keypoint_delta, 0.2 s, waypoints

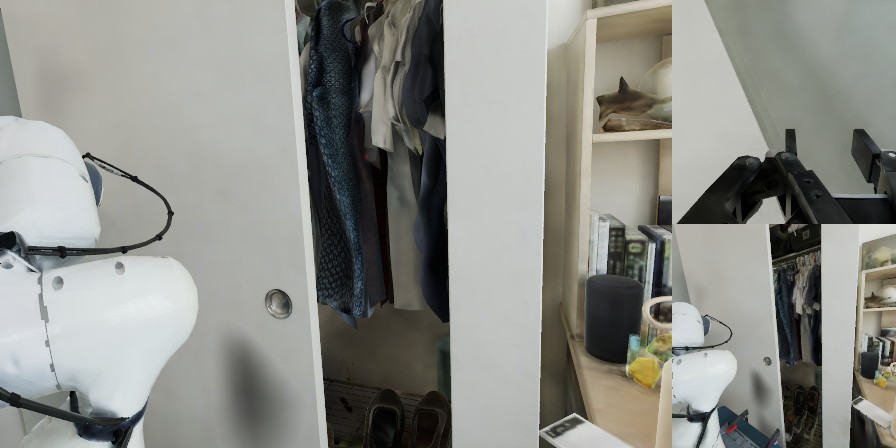R -852 237 1026, -2 66 75, -84 -42 35, 47. Camera 481, -1 17 99, 100 7 0

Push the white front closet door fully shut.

R492502503511500498505496505
